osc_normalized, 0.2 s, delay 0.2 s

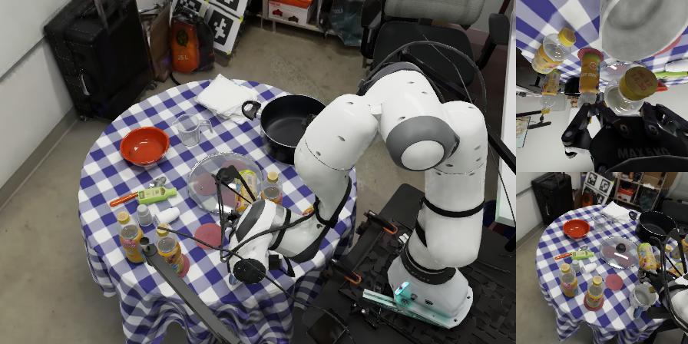R 457 161 150, 55 -61 -58, 74 68 -1, 59. Camera -29 715 1276, 38 -48 -79, -78 -63 0

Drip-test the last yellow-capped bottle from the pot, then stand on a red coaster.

[-0.002, 0.001, 0.000, 0.003, 0.003, -0.003, 0.54]
